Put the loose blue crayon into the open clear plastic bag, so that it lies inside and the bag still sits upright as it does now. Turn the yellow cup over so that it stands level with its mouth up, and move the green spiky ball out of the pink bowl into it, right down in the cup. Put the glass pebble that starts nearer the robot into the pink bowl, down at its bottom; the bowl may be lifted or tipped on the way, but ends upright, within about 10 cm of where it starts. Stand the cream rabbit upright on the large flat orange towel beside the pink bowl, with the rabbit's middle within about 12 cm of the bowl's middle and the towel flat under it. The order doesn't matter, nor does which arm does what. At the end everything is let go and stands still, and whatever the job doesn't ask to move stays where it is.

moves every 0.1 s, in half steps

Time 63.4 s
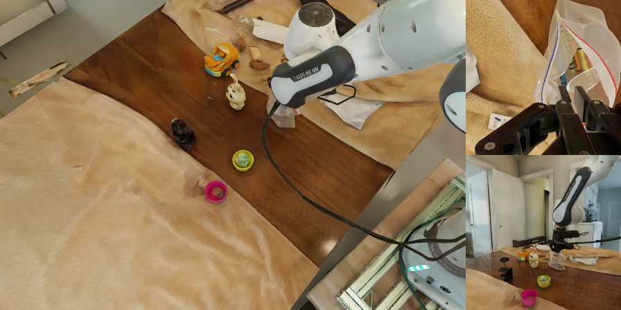C562 R532711408496598519402500481014e579576316

R500474498
R500446498
R501420494
R494410499500484502500
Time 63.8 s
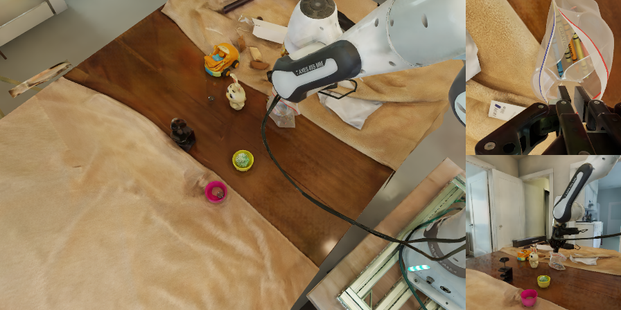C562 R531705410495598520402499479014e581574315

R487410505503470504500
R476428513506444509540
R468446523509424512540
R460460523511414514540
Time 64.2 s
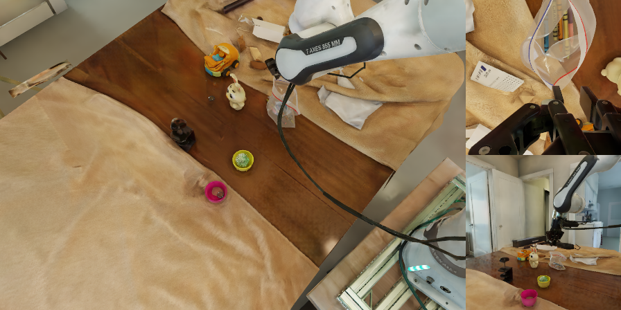C562 R526694413483596520412495454031e588571315

R467474519511434512540
R459474517513430514540
R448472507513420516540
R439466501514408519535
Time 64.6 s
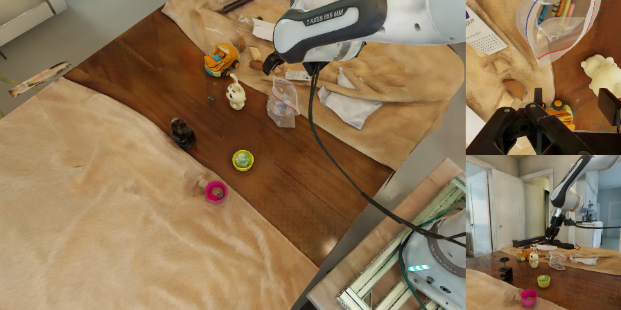C562 R520690415468593517436492424067e591571318

R437474491515402521526
R437482483515398521517
R439504472515398521508
R442524467515400521500
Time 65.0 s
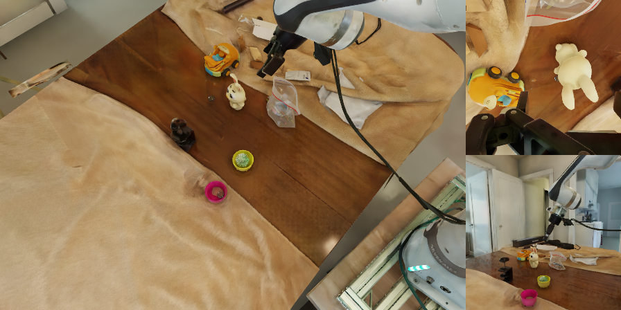C562 R512686412452587504482495402089e592571321

R444548469512416516500
R448564474509432512500
R456562483506456507500
R463554489501476504500
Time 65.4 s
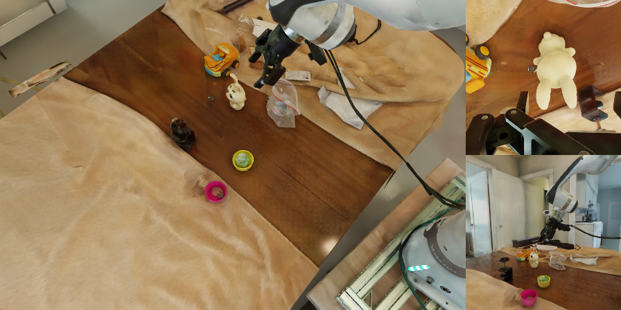C562 R505692408446584492515501401089e589574325

R476538495498488500500
R485524499498494500500
R492514502
R496510501
